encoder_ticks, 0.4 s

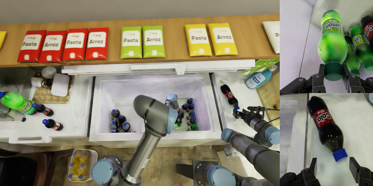R joints -111 -97 -148 13 105 -18, 401 -528 601, 65 3 -76, 3 -100 -1, 55. L joints -118 -152 -95 -37 60 -64, 379 -201 265, -41 -34 -84, 63 -78 1, 31. Camera 66 84 1634, 39 5 -92, 5 -100 -3
783,941,364,2202,3245,1843,55,702,314,972,1628,2734,1320,31

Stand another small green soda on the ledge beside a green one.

608,804,443,2194,3521,1524,56,660,215,1109,1606,2712,1271,20
